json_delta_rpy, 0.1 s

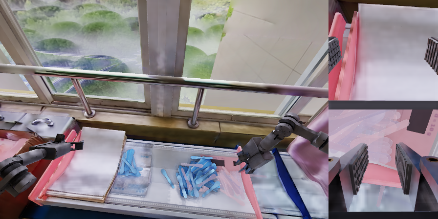R 433 -374 86, 9 6 -99, 98 17 10, 29. L 481 439 161, 72 0 -69, 0 -100 -1, 81. Base. Camera 58 4 808, 72 1 -69, 4 -100 3

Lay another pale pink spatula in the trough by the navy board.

{"right": {"position": {"x": -2.5, "y": 4.9, "z": -0.2}, "rotation": {"roll": 0.1, "pitch": -0.3, "yaw": 0.6}, "grip": 0.37}}
